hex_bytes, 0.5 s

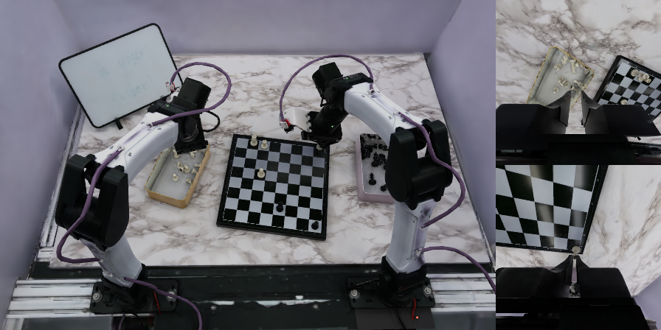R 208 885 559, -25 97 4, -5 -6 100, 10. L -140 855 525, -7 89 46, 97 -5 23, 24. Camera 953, 1 88 48, 100 -1 0

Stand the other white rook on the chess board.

7E97F183881F7EA80CFFF8227E98FF80E8437A6BB8
